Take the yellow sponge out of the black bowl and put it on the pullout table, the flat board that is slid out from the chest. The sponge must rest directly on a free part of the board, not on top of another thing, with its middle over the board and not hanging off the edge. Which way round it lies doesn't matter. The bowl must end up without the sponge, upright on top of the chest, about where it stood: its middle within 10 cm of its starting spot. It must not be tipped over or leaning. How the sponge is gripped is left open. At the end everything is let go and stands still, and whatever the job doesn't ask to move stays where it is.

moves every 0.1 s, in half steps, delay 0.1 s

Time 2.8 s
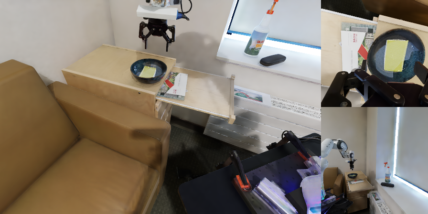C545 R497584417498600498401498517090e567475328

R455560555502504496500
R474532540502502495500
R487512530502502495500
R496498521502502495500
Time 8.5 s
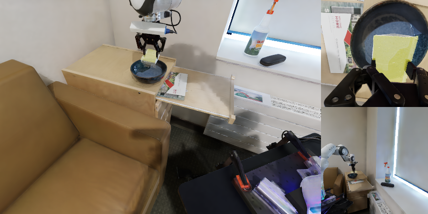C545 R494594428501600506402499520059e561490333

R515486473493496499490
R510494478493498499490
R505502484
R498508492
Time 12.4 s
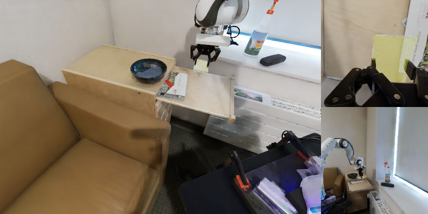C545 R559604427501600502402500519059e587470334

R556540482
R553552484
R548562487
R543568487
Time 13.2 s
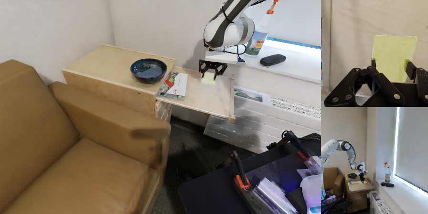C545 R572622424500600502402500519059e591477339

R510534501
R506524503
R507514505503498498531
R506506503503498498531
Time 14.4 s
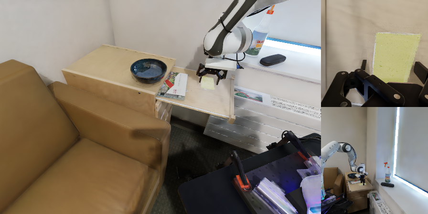C545 R573628425500600503402500519090e591481342

R499500494
R499500494
R499498494
R500474496
R501452497
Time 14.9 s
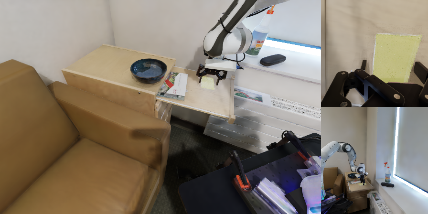C545 R573629425500600503402500519090e591481342

R501414497
R502382492
R503360485
R504350479
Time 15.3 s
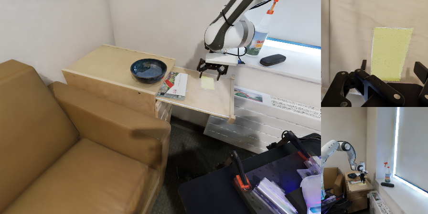C545 R573620427500600505402499519090e591476339

R506388474
R508430473
R508470473
R507492475
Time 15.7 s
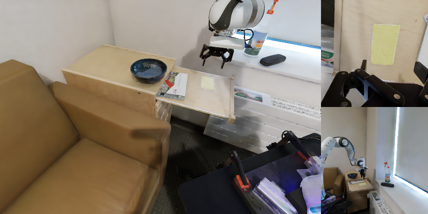C545 R572604427500600505402499519090e592467333

R505498481
R504494486
R502492492
R502490495
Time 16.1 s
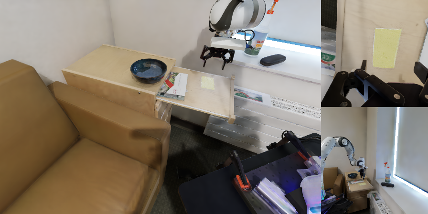C545 R573604424500600504402500519090e592466332

R501490497
R502494499
hold
hold
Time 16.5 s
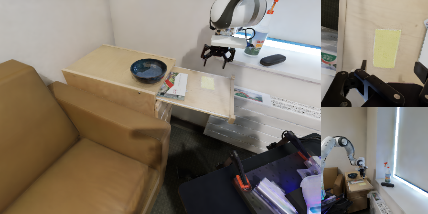C545 R573603424501600503402500519090e592465331

hold
hold
hold
hold
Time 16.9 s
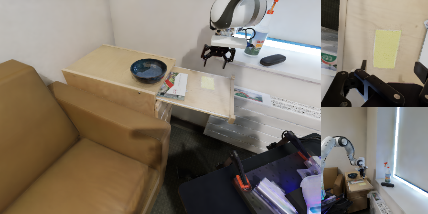C545 R573603424501600503402500519090e592465331

hold
hold
hold
hold
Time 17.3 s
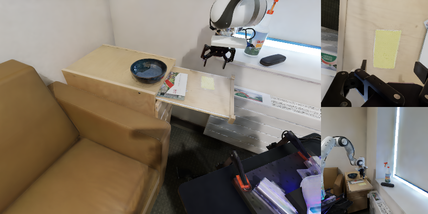C545 R573603424501600503402500519090e592465331

hold
hold
hold
hold
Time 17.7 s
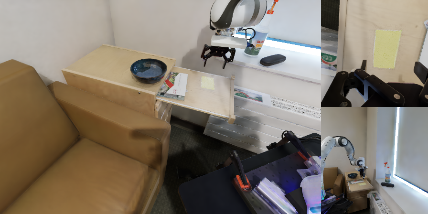C545 R573603424501600503402500519090e592465331

hold
hold
hold
hold
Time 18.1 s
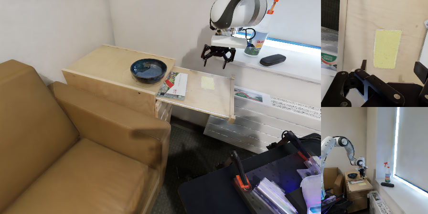C545 R573603424501600503402500519090e592465331

done
